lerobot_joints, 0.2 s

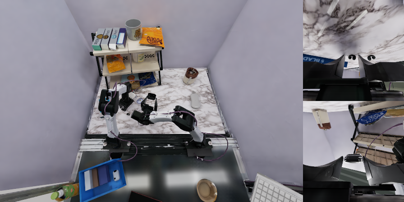R joints 71 123 81 -25 78 -114, 305 45 163, 95 -25 -20, 25 97 0, 69. L joints -9 117 76 -57 -3 29, 304 287 12, -12 9 -99, -62 -79 1, 42. Camera -166 47 964, 49 0 -87, -1 -100 0
{"right_j1.pos": 70.5, "right_j2.pos": 123.3, "right_j3.pos": 81.5, "right_j4.pos": -24.9, "right_j5.pos": 78.2, "right_j6.pos": -113.7, "right_grip.pos": 66, "left_j1.pos": -9.4, "left_j2.pos": 117.3, "left_j3.pos": 76.5, "left_j4.pos": -56.6, "left_j5.pos": -3.1, "left_j6.pos": 28.5, "left_grip.pos": 40}

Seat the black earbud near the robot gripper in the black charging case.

{"right_j1.pos": 70.5, "right_j2.pos": 123.3, "right_j3.pos": 81.5, "right_j4.pos": -24.9, "right_j5.pos": 78.2, "right_j6.pos": -113.7, "right_grip.pos": 26, "left_j1.pos": -9.4, "left_j2.pos": 117.3, "left_j3.pos": 76.5, "left_j4.pos": -56.6, "left_j5.pos": -3.2, "left_j6.pos": 28.5, "left_grip.pos": 33}
